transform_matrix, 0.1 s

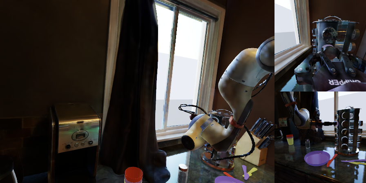R 541 -278 241, 26 -97 -3, -97 -26 0, 44. Camera 32 588 525, 86 -50 -10, -50 -86 8
matrix: 0.009 -0.966 0.259 0.541 -0.024 -0.259 -0.966 -0.278 1.000 0.003 -0.025 0.241; gripper: 0.044

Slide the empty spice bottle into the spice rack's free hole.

matrix: 0.004 -0.966 0.258 0.542 -0.025 -0.259 -0.966 -0.280 1.000 -0.002 -0.026 0.241; gripper: 0.003
